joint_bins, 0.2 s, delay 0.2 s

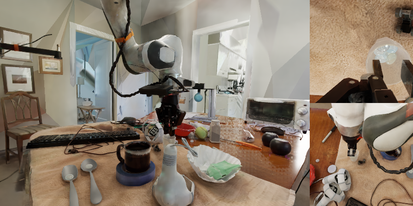R joints -8 21 5 -122 -5 144 1, 581 -29 83, 1 -1 -100, 0 100 -1, 23. Camera 159 -415 242, 66 74 -9, 75 -66 2

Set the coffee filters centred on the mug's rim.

115 126 129 129 140 124 104 121
